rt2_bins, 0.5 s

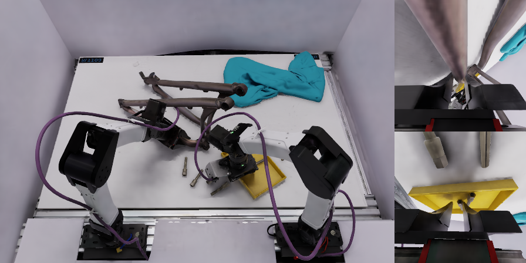R 220 -140 26, 2 -14 -99, 93 38 -4, 28. L 334 88 29, 34 -44 -83, 66 -52 54, 28. Camera -176 24 953, 51 1 -86, 0 -100 -2

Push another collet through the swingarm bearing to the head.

0 118 142 155 125 118 172 132 128 128 128 128 128 128 255
